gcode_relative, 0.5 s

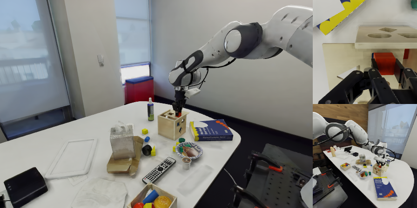R 696 -335 152, 5 1 -100, -1 100 1, 30. Camera 150 529 609, 61 -71 -36, -77 -64 -2

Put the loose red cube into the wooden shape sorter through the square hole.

G91 G1 X-0.1 Y0.1 Z-0.8 A0.0 B0.0 C0.0 S4.4
